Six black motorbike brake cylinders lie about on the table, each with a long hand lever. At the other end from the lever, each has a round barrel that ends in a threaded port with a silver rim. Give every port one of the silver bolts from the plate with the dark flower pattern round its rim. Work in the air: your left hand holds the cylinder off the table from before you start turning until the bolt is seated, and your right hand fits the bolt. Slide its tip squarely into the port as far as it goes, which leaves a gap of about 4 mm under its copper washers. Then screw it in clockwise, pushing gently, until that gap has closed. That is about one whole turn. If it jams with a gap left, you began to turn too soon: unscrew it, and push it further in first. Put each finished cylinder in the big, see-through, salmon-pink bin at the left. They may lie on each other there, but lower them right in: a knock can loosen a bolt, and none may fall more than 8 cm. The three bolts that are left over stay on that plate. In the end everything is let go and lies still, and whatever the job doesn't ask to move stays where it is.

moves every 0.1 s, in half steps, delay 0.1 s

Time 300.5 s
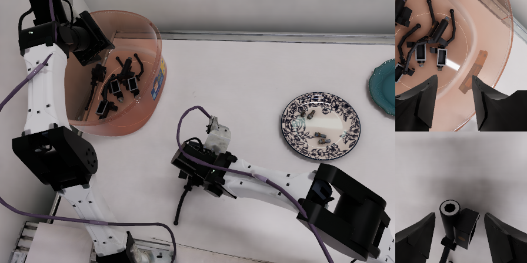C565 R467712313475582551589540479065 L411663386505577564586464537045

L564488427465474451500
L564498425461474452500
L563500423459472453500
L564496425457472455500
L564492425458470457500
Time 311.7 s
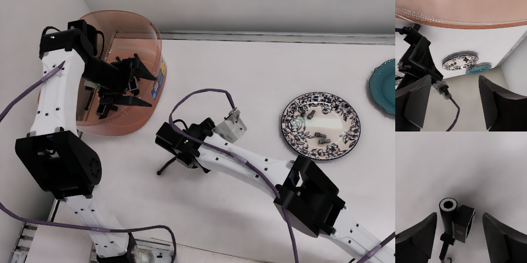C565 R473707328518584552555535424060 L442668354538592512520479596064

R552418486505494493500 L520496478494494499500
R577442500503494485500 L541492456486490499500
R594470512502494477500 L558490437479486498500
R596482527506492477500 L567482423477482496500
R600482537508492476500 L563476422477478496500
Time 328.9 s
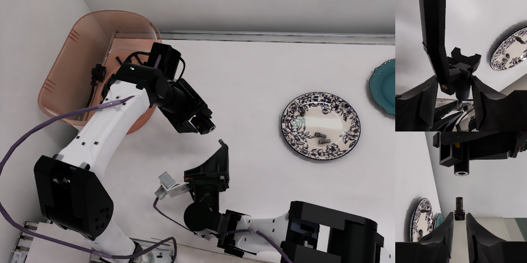C565 R487676317503502600503400502015 L473679335527594520577466554043

R482502522 L502504498
R481504520 L502504498
R481506520 L501504496
R482506515 L501504496
R488504510 L502504498
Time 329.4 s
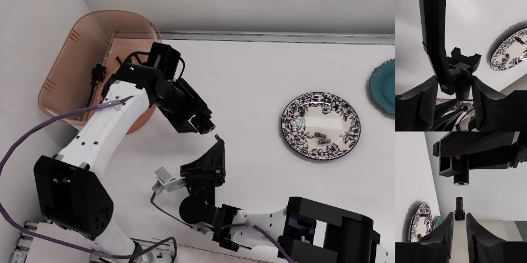C565 R485676320503502600502400502015 L473679335527594520577466554043

R491504506 L501504496
R491504504 L502504498
R492504503 L502504498
R492504503 L502504498
R492504503 L500504498
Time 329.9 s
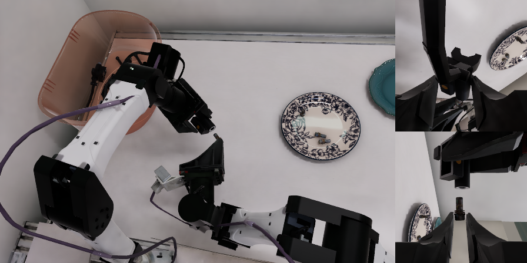C565 R484676321502502600501400502015 L473679335528594520577466554043

R494502503 L500504498
L500504498
L500504498
L500504498
L500504498
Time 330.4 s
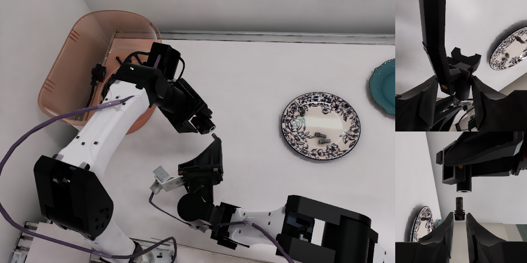C565 R483677321501503600502400503015 L473679335528594520577466554043

L500504498
L500504498
L500504498
L500504498
L500504498
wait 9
R503494506502500500490
R506488513504500501490
R506488513
R506490509
R502494502
hold
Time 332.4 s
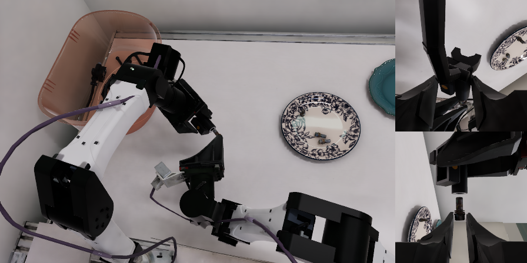C565 R484675323502502600503400502015 L473679335528594519577466554043

hold
hold
hold
hold
hold
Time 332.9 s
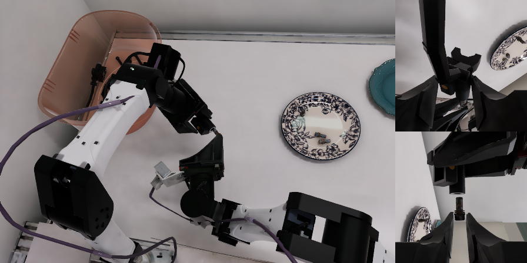C565 R484675323501501600504400501015 L473679335528594519577466554043

R502504500
R502504500
R502506500
R502508498 L506500497
R502512498 L511500494500504502490
R502512500 L511500494
R502512502 L511498494
R504512501 L511498494
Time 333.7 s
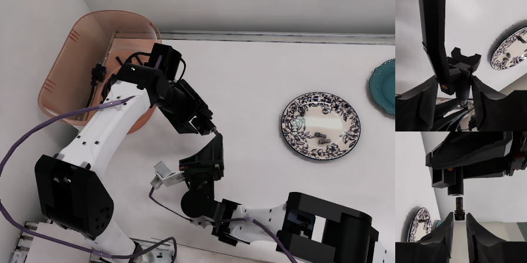C565 R484675323501501600504400500015 L474680334528594519577466554043

R502512502 L508498497
R502510500 L506498497
R502510500 L506498497
R502510500 L506496497
R502508500 L506496497
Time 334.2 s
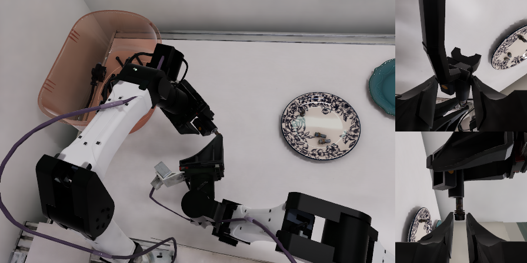C565 R484675323501501600504400501015 L474680334527594519578467553043

R500506500 L504496497
hold
hold
hold
hold
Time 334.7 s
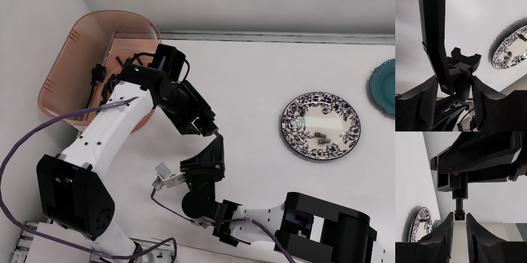C565 R484676323501501600503400501015 L475680333527594519578467553043

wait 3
R501502504
R501508508
R499508508
R497506509
R496504511
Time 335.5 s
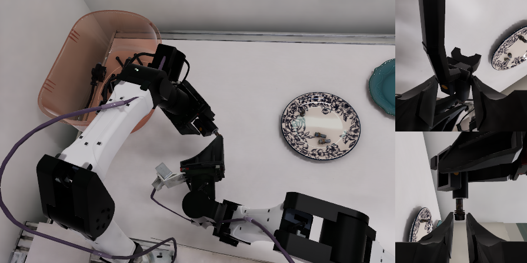C565 R484677323501501600504400501015 L475680334526595519578467554043

R496502511 L502496500
R490500514498498498490 L506496491497504496490
R486498515498496498490 L509496484493506495490
R484496515 L512496477491506494490
R481496520500494500490 L513496473490508492490
R478496522500492500490 L517496469488508492490
